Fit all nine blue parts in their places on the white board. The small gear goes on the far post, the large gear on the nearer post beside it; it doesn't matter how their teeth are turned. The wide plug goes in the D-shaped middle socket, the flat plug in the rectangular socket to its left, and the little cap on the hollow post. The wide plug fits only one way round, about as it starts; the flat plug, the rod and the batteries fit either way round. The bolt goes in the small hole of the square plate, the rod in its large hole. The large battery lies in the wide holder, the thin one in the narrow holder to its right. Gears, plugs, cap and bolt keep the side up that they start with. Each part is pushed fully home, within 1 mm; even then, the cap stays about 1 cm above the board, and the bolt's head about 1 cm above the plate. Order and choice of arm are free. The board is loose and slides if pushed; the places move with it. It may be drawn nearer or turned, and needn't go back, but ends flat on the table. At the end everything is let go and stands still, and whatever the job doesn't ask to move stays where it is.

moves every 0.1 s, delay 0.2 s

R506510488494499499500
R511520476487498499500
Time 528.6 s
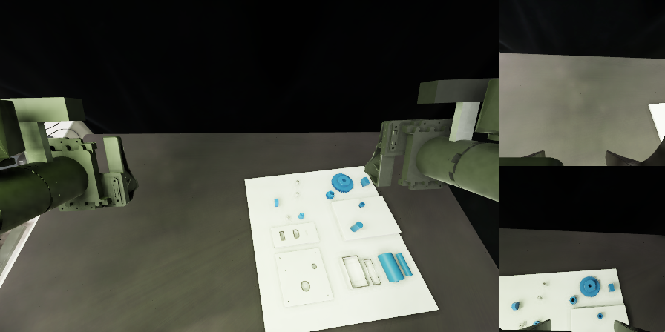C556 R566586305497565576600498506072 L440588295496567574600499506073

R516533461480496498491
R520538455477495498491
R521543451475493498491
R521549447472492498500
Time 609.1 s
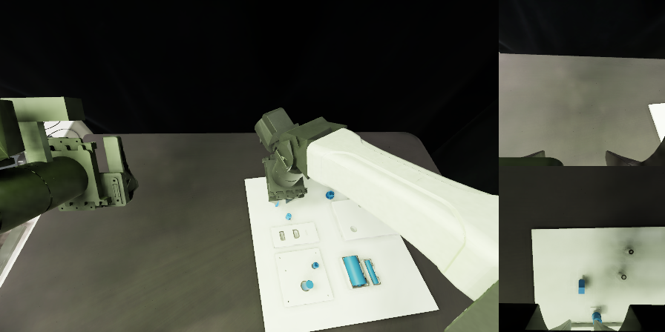C556 R521626305498596528599499511026 L440588295496567574600499506073

R499493504503501501500
R500494501
R501494500
R500494500
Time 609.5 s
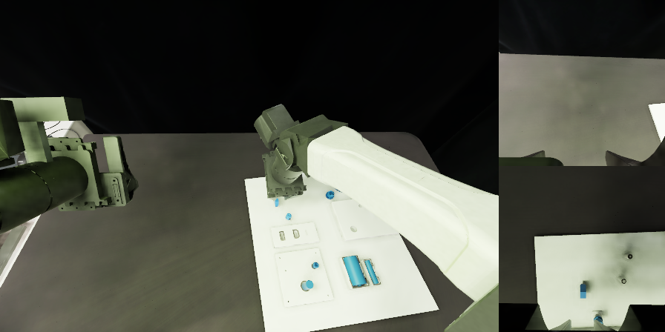C556 R520625306498595530600499509026 L440588295496567574600499506073

R500495500
R500495500
R500495500
R500496500
hold
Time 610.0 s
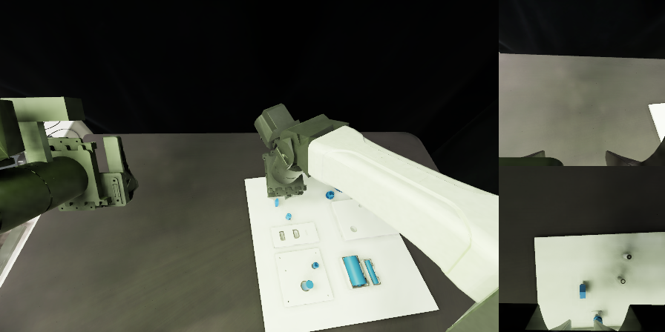C556 R520625307498595531600499509026 L440588295496567574600499506073

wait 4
R500511502
R500520506
R500528508499499500500
R503535504496499499500
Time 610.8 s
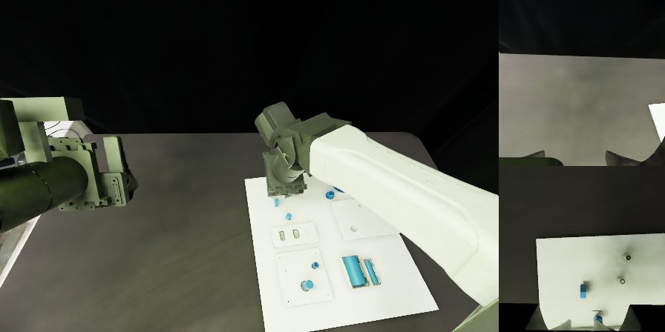C556 R519624308497594533600500509026 L440588295496567574600499506073

R505541499494498497500
R506541494492498496500
R507539494492498496505
R507536495493498497505
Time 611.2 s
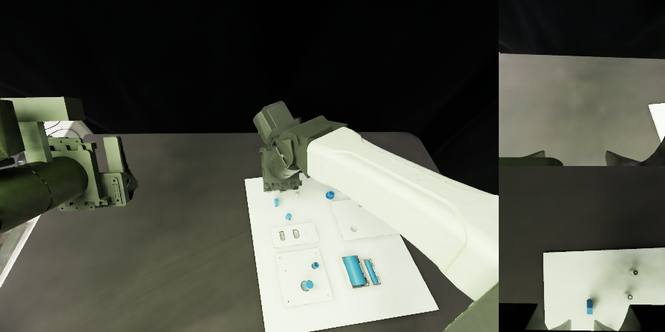C556 R517626311494593537600502509026 L440588295496567574600499506073

R507536496493498497500
R508537494492499497500
R507537495493499497500
R507537495493499497500
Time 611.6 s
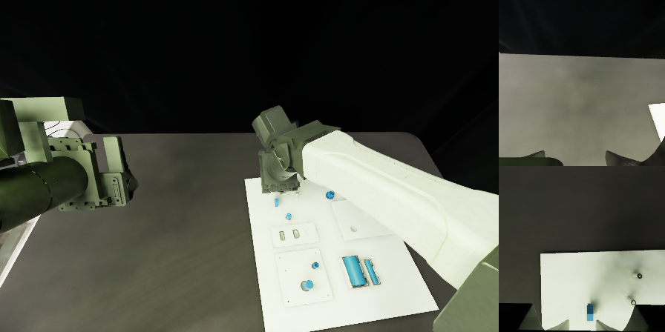C556 R517629312494593537599502510030 L440588295496567574600499506073

R507535494493499497500
R508532492492499497500
R509530491493499497500
R508528492493499497500
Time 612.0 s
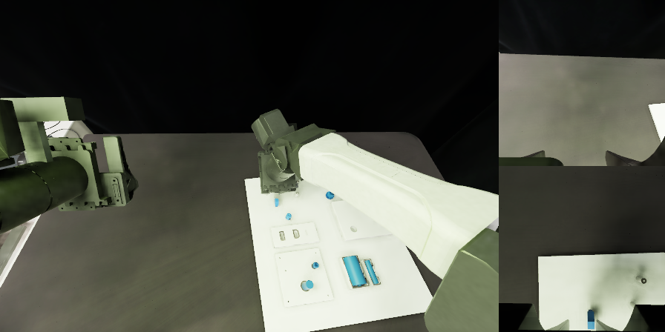C556 R517631313494593537599502510030 L440588295496567574600499506073

R508528492493499497500
R508527492493499497500
R507523492494499498500
R504514495496499499500
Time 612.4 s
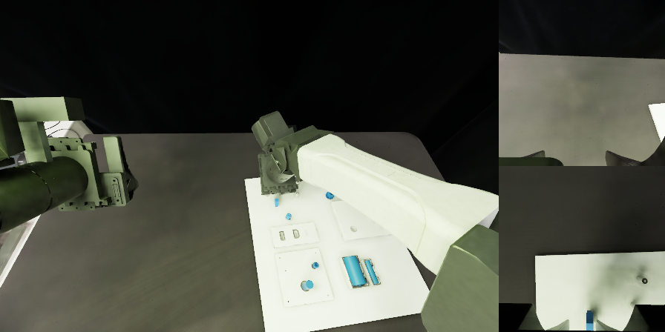C556 R517634313496593535599501510030 L440588295496567574600499506073

R500504499
R498500501
R498499501
hold
